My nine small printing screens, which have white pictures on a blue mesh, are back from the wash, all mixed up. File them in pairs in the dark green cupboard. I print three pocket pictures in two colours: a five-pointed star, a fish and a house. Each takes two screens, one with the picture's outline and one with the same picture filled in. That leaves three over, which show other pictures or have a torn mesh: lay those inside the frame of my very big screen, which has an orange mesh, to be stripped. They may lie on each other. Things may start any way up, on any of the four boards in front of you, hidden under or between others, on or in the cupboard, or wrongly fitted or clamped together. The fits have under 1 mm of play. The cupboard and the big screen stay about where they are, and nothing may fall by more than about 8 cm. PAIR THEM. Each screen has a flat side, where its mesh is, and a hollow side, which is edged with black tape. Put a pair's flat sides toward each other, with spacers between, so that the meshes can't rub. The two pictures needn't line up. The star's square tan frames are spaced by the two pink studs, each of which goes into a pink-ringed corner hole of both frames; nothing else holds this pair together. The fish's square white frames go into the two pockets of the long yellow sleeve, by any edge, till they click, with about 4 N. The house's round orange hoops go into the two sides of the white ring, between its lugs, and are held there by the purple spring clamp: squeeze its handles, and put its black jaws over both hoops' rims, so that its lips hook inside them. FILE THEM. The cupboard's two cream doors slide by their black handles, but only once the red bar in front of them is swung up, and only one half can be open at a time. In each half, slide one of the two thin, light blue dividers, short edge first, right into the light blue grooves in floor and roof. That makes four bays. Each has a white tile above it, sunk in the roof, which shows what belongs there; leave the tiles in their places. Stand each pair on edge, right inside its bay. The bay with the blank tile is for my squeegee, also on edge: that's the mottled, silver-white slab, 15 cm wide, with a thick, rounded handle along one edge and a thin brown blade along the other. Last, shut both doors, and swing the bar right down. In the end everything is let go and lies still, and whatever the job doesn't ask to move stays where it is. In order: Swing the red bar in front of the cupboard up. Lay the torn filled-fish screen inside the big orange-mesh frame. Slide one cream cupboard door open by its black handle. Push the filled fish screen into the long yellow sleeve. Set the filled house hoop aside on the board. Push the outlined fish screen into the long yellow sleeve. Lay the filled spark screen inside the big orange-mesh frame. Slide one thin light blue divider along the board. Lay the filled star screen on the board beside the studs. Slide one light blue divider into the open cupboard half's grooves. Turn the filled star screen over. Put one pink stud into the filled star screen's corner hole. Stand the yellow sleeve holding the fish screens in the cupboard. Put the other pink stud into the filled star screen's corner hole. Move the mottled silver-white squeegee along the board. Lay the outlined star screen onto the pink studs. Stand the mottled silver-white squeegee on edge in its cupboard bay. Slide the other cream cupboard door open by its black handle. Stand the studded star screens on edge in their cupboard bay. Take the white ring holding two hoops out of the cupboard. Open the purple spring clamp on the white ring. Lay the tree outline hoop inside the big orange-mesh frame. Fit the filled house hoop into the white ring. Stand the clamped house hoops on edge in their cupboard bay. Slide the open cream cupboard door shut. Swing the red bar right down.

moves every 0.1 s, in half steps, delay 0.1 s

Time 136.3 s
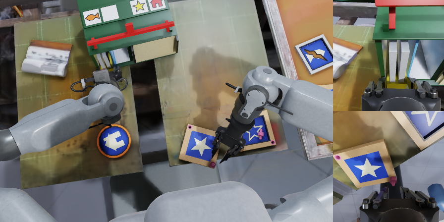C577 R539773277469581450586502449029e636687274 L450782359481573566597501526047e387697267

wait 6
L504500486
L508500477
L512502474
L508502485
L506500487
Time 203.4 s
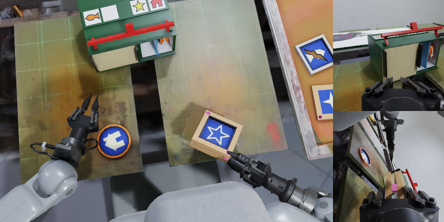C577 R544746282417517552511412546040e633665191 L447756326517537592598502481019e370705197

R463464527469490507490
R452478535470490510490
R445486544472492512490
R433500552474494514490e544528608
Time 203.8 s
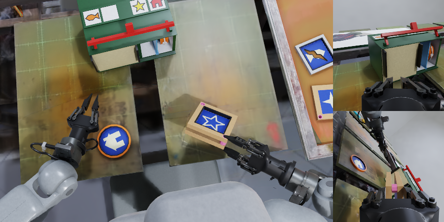C577 R537741291414523545515425565040e636657208 L447756326517537592598502481019e370705197

R424510561473498516490
R413520565470506522490
R408526571472514526490
R408528569471524532490
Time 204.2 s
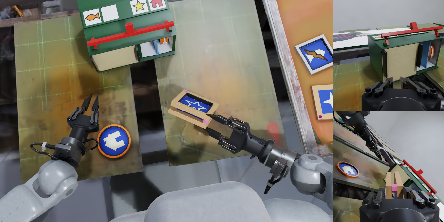C577 R525745305415522547527440575040e643668227 L447756326517537592598502481019e370705197

R408526569472532534490
R415524554475534533490
R421518542477536533490
R430518534477538533490
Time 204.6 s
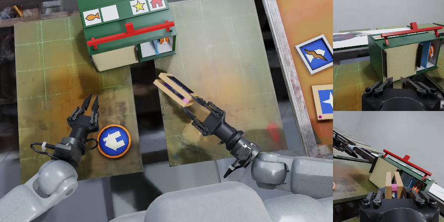C577 R512751322428515567559462571040e643695253 L447756326517537592598502481019e370705197

R431516528479538533490
R437512525481536531490
R440508521483534530490e388638582
R451506517486528524490e401612551
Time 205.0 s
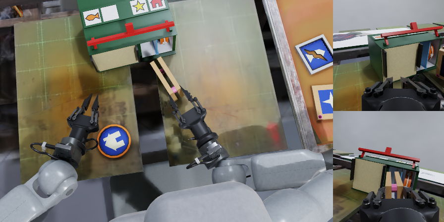C577 R504755331450513585584486552040e628723274 L447756326517537592598502481019e370705197

R455502513491522521490
R472502508494514515490
R477502503495508509490
R490500500e489532480
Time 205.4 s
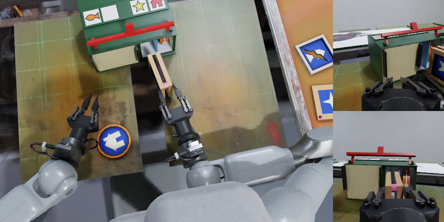C577 R498756334462513592593500538040e614740280 L447756326517537592598502481019e370705197

R492498499e499522478
R500504498
hold
hold
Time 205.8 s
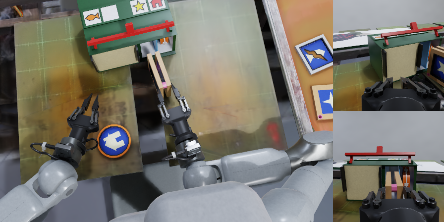C577 R497756334463513592593501538040e612743278 L447756326517537592598502481019e370705197

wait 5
R496500512
R492498525
R489496533
R487494532e496516487
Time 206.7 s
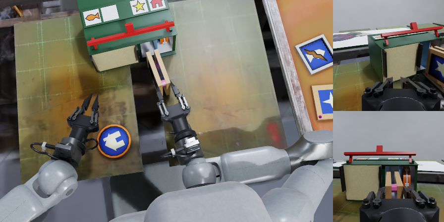C577 R496756338463514592593501538040e612743278 L447756326517537592598502481019e370705197

R488496526e495522479
R495502519
R493502517
R491500517
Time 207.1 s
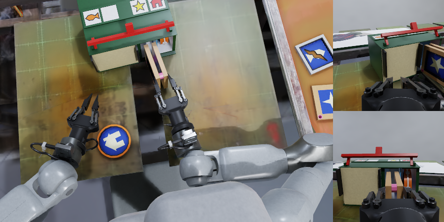C577 R495756342463513592593501538040e611745277 L447756326517537592598502481019e370705197

R489498517e487520490
R489498517500502500490e486524486
R494502515
R491500517
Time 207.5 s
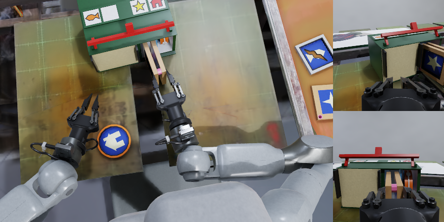C577 R494755346463513592593500537040e609747276 L447756326517537592598502481019e370705197

R487500528500502500490
R484496540e473520502
R481496544502504500490e469522501
R485500542
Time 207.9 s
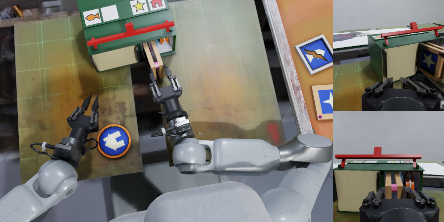C577 R491755352464513593593500536040e606749277 L447756326517537592598502481019e370705197

R481500542500504500490
R483494546
R481494546500504502490
R483496546e468512513
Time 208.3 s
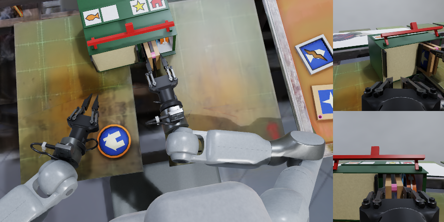C577 R488756362468514594595500533040e600752279 L447756326517537592598502481019e370705197

R481494542500504500490
R484496536
R486496528
R488496522
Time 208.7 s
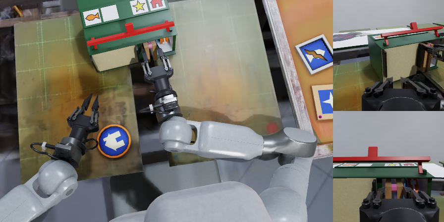C577 R486756368469514594595500531040e596753281 L447756326517537592598502481019e370705197

R491498519
R491498517500502500490
R494498515
R494496511
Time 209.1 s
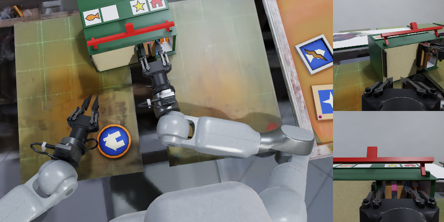C577 R484756372470514594595500530040e594753283 L447756326517537592598502481019e370705197

R495500509
R493504509
R495504509
R495502505
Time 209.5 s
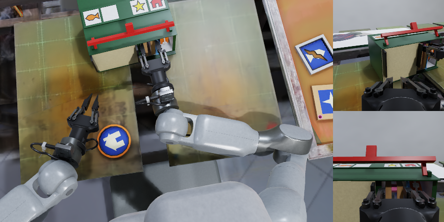C577 R484757374470514594595500530040e593753283 L447756326517537592598502481019e370705197

R496498501
R496498501
R496498501
R496498499
R496498499
hold
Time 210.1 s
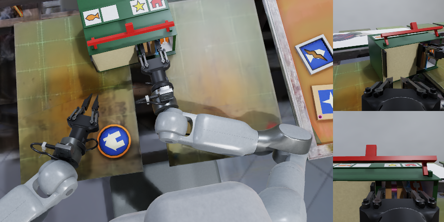C577 R484757375470514594595500530040e592753283 L447756326517537592598502481019e370705197

R498500500500500500514
R500500500500500500506
hold
hold
